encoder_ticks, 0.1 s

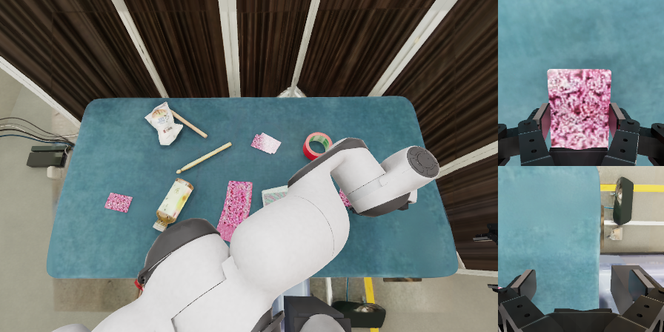R joints -17 -38 -28 -147 -19 111 12, 236 -527 304, -2 -1 -100, -100 -1 2, 85. L joints -46 47 -13 -78 11 124 -4, 417 -359 87, 0 0 -100, -98 22 0, 52. Camera 239 -22 846, 35 1 -94, 2 -100 0
1854,1615,1726,370,1826,3313,2185,85,1520,2588,1905,1164,2171,3457,2008,52

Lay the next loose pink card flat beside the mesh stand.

1854,1615,1726,370,1826,3313,2185,85,1490,2634,1914,1210,2179,3459,1977,30
